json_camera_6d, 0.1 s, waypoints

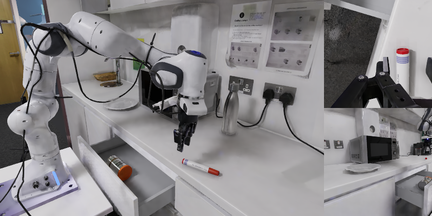R 81 142 769, -7 91 41, 58 -30 76, 50. Camera 483, 0 -94 -35
{"arm": {"position": [0.081, 0.142, 0.769], "rotation": [-0.814, -0.285, 0.505, 0.576, -0.298, 0.761], "gripper": 0.050}}

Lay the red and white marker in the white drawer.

{"arm": {"position": [0.141, 0.151, 0.737], "rotation": [-0.852, -0.203, 0.482, 0.523, -0.290, 0.802], "gripper": 0.050}}
